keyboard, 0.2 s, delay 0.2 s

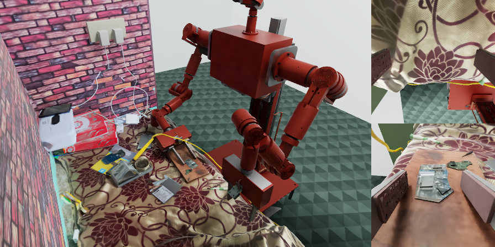R 13 762 816, 54 37 -75, -81 0 -58, 59. L 181 672 493, 2 100 -1, -55 2 83, 94. Camera 793, 0 56 83, 100 0 0

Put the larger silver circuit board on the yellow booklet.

R> r1 x32
